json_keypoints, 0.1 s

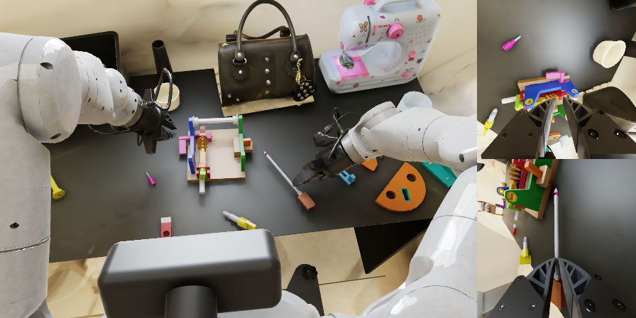R 400 -209 37, -12 71 -69, 35 -62 -70, 6. L 526 98 128, 28 -39 -88, 96 1 30, 22. Camera 0 -27 856, 51 -4 -86, -7 -100 0
{"right": {"points": [414.1, -294.6, 120.0, 395.0, -200.7, 46.5, 404.1, -217.1, 27.9]}, "left": {"points": [492.6, 144.6, 233.8, 545.9, 98.1, 134.5, 505.4, 97.8, 122.0]}}

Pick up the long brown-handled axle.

{"right": {"points": [414.7, -293.8, 109.5, 396.9, -202.4, 33.2, 403.9, -214.9, 19.2]}, "left": {"points": [492.6, 144.8, 233.7, 545.7, 98.3, 134.4, 505.4, 98.0, 122.0]}}
